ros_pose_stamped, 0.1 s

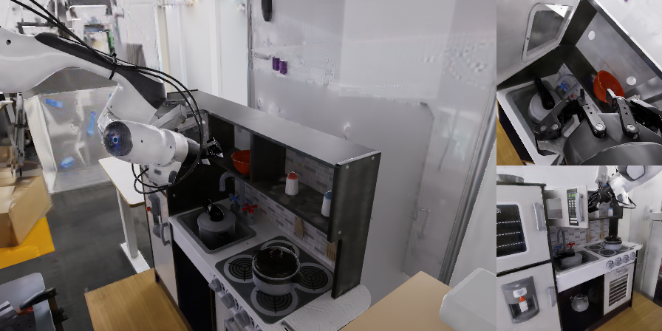R 662 -37 277, 83 35 -44, 56 -62 56, 44. Camera 221 -812 638, 54 74 -40, 81 -59 0
pose: {position: {x: 0.6620, y: -0.0370, z: 0.2774}, orientation: {x: 0.729, y: 0.432, z: 0.527, w: 0.069}}
gripper: {position: 0.0444}

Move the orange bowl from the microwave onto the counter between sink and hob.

pose: {position: {x: 0.6634, y: -0.0369, z: 0.2771}, orientation: {x: 0.730, y: 0.431, z: 0.526, w: 0.068}}
gripper: {position: 0.0442}
